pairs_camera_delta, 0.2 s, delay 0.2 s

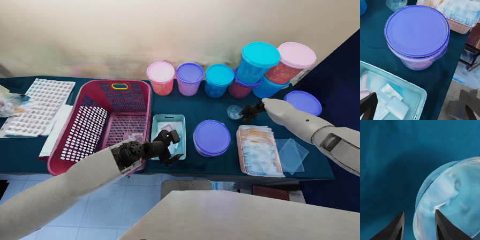R 467 -36 958, -28 27 92, -80 -60 -7, 34. L -14 113 560, 68 2 73, 41 81 -41, 90. Base. Head 0 63. Camera 893, 0 -44 -90

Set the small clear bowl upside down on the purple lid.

R: position x=-1 y=+0 z=+1 rotation rx=+0.3 ry=-0.1 rz=-0.2 grip=-34 | L: position x=+0 y=+0 z=+0 rotation rx=+0.0 ry=-0.1 rz=+0.0 grip=+1 | base forward=+0 left=+0 turn_left=+0.0
